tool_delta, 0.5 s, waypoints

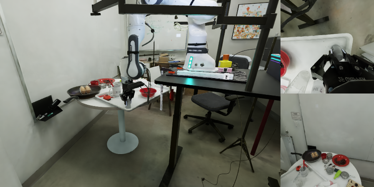R -97 430 948, 0 100 0, -70 0 -72, 35. Camera 473, 0 35 94, 100 1 0

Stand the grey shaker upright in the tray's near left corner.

R501500500500500499522
